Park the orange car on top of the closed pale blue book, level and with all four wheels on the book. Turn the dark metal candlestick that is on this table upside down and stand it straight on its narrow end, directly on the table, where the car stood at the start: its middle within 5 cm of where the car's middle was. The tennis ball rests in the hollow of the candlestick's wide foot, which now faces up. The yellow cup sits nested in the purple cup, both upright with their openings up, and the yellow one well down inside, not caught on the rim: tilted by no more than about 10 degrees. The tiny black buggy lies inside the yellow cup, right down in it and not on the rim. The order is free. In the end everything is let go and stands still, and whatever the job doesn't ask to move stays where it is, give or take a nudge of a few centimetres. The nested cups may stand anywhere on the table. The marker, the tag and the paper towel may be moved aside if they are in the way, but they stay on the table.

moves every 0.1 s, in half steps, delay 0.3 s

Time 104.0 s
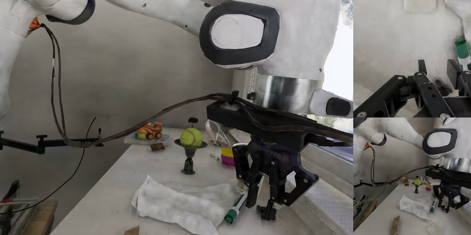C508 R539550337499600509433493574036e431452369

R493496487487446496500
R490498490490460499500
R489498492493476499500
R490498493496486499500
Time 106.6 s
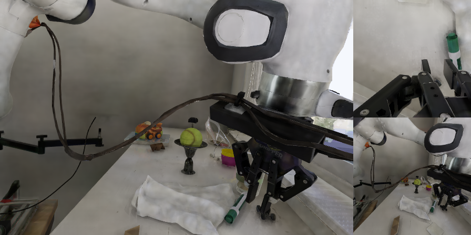C508 R539549340498597523436481574024e432453366

R531498537531550514491
R531498537531550514495
R529498537531550514491
R527500538530548515495
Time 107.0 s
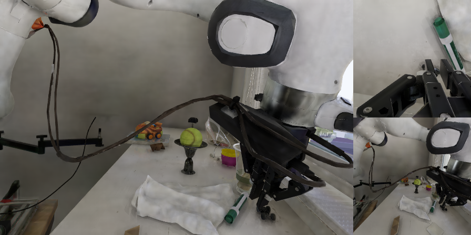C508 R541549344500593536456468584016e434454364

R526502539530548515492
R524506544531548514500
R521512541526538511494
R520518534520528508500
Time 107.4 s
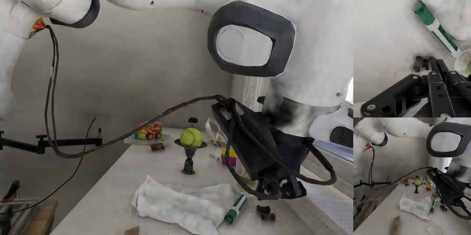C508 R544548348506588547478456587006e435455363

R520518528513520507500
R520518525510516504500
R521518524510516504500
R523518522509514503500
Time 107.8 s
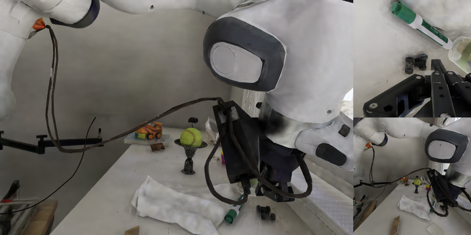C508 R545550353510583554495446584000e435455363

R521518521509514503500
R520514517507512504500
R517512514506510503500
R517508511506508503500
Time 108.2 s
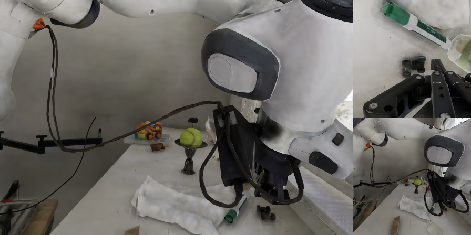C508 R546551355512582556499444583000e435456363

R517506511504508501500
R517506511504506501500
R517506511504506501500
R516506510504506501500
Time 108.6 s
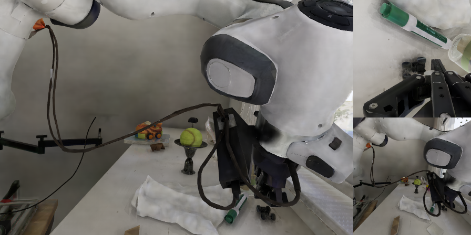C508 R546552355512582556500444583000e435456363

R514506506
R511502503
R508500500
R506496497
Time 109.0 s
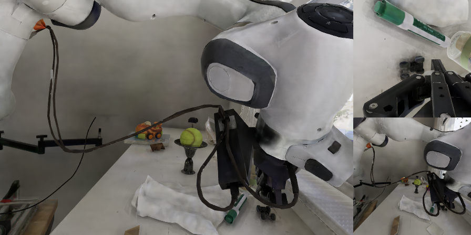C508 R547553357513581558503441581000e436456363

R503496497
R500498497
R497500497
R496500499
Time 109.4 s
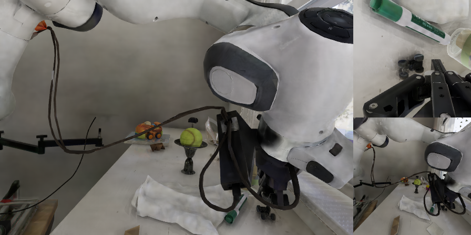C508 R548553357514581558503442581000e437457363

hold
hold
hold
hold
